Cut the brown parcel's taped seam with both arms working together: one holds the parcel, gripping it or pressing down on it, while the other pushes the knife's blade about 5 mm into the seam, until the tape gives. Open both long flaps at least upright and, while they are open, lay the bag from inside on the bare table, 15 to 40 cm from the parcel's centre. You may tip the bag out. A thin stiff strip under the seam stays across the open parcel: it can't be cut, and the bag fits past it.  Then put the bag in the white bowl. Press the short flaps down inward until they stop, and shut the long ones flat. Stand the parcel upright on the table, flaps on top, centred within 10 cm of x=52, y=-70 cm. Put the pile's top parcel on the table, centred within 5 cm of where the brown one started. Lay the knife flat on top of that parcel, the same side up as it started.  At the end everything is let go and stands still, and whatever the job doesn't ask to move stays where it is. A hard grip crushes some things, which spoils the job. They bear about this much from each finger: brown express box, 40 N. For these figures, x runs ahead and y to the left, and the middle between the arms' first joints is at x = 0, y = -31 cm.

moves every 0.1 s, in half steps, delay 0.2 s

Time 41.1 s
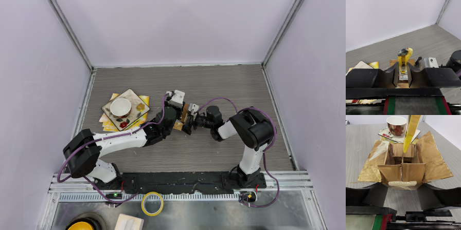C559 R506719373408522534533492594080 L503681377531516594594511467023

L494568495503494527490
L493568493501496525490
L490554493501496520490
R499496499 L487542493499496516490
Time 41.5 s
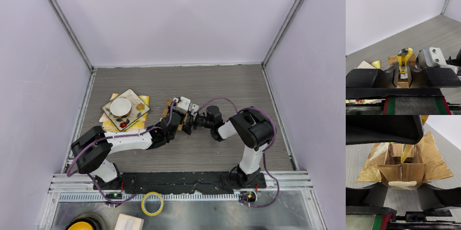C559 R506719373409522534533492594080 L504689376529518594592523468023

R496490499 L486536492499496513490
R496488499 L484536491498496511490
R496488499 L484534491498496511490
R497488500 L484534491498496511490
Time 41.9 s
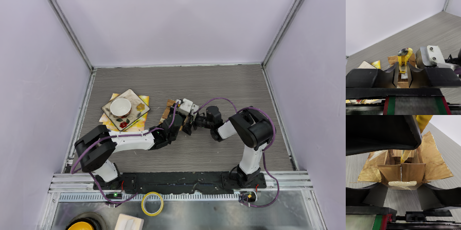C559 R506720373409524534534493594080 L505691376528518594591526468023

R497488500 L486534492498498511490
R497488500 L486534492496498513490
R497488503 L486530495495498512490
R497484503506500503490 L487528496495498512490
